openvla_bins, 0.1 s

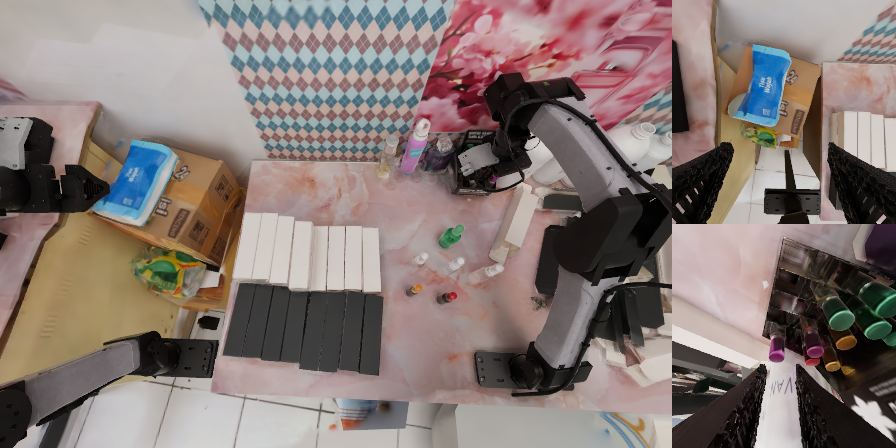R 404 -137 681, 36 27 89, -20 -91 36, 30. L -431 -59 455, 3 -14 99, 100 1 -3, 94. Camera 705, -2 -36 -93

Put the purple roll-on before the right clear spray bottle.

128 129 130 128 128 128 81 128 128 128 128 128 128 255
